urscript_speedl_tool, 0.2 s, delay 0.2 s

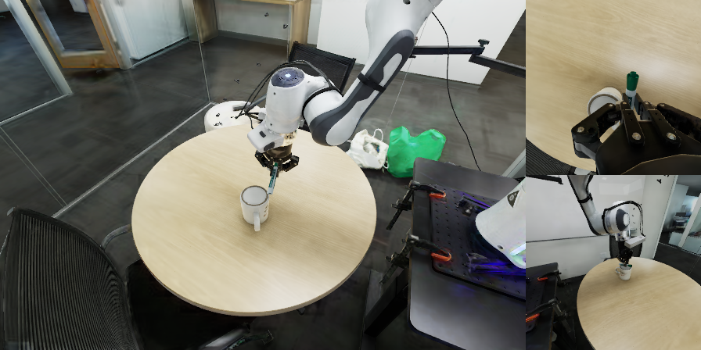R 30 568 599, -6 98 17, 97 10 -21, 17. Camera 741, -1 70 72, 100 1 0

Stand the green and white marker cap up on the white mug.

speedl(in_tool([-0.033, -0.047, -0.026, 0.12, 0.66, -0.19]), a=5)
rq_move(255)
